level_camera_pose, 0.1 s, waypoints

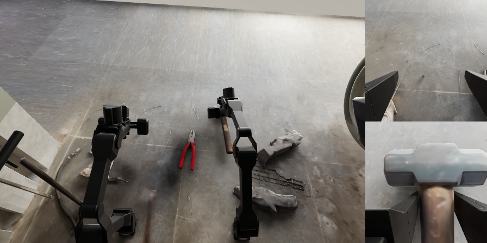R 231 941 706, -2 89 46, 100 0 6, 35. L -220 685 483, 3 62 78, 100 1 -4, 85. Camera 973, 0 82 57, 100 0 0
R558735427498589546600500506035 L445671371503562578600501496085

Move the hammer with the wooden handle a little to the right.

R563735428498586550600499506000
